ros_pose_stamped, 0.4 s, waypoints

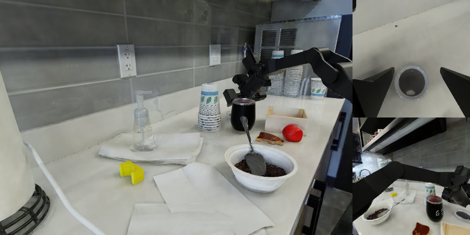R 607 -229 60, 68 -22 -70, -30 -95 0, 85. Camera 59 535 302, 76 -58 -31, -61 -79 -3
pose: {position: {x: 0.6075, y: -0.2290, z: 0.0602}, orientation: {x: 0.912, y: -0.142, z: 0.381, w: 0.059}}
gripper: {position: 0.0846}

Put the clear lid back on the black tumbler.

pose: {position: {x: 0.6205, y: -0.2223, z: 0.0174}, orientation: {x: 0.915, y: -0.142, z: 0.372, w: 0.059}}
gripper: {position: 0.0857}
